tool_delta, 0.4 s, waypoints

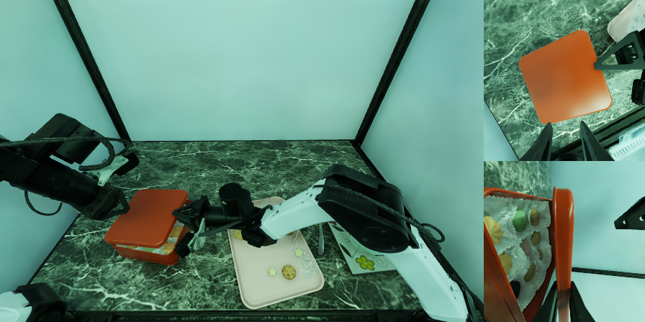R -182 475 327, -98 14 16, -14 -99 2, 14. L -289 380 287, 18 92 34, 87 1 -49, 36. Camera 580, 0 65 76, 100 1 0

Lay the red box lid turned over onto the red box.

R496488497500501500486 L501501499500500500501
